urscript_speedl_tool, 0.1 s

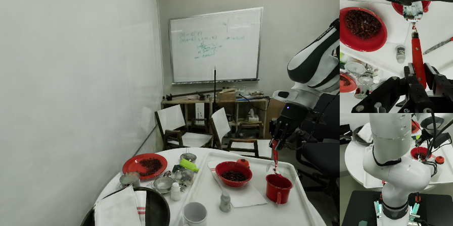R 377 310 560, -46 88 -11, 24 1 -97, 17. Camera 563, -2 27 96, 100 6 0

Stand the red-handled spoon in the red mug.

speedl(in_tool([0.060, 0.000, 0.094, 0.00, 0.00, 0.00]), a=5)
rq_move(254)
